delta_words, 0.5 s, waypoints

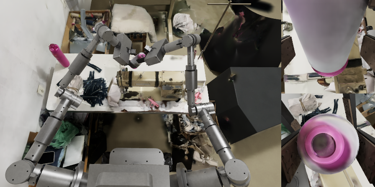R -1 840 562, -70 69 17, 41 19 89, 51. L -41 877 568, 50 86 -3, -11 3 -99, 78. Camera 1207, -1 93 37, 100 1 0

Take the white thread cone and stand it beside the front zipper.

R down 4 tipaway 0 close 39 L right 8 down 9 near 1 close 60
